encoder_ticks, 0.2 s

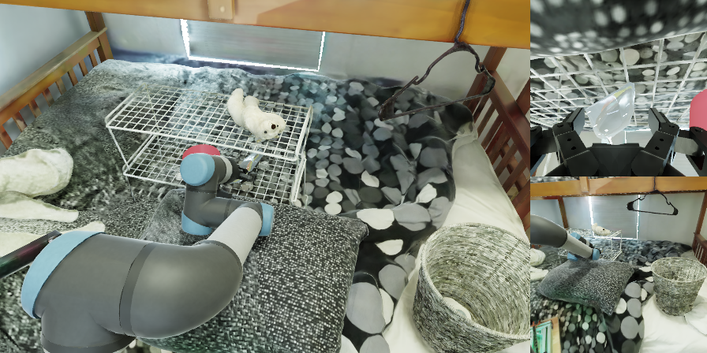R joints -130 -48 84 -173 -100 189, 708 -474 196, 43 -60 -68, 81 59 0, 72. Camera 10 -155 938, 61 -36 -71, -49 -87 1
570,1506,3005,77,906,4203,72

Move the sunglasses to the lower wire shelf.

570,1503,3009,71,906,4204,72
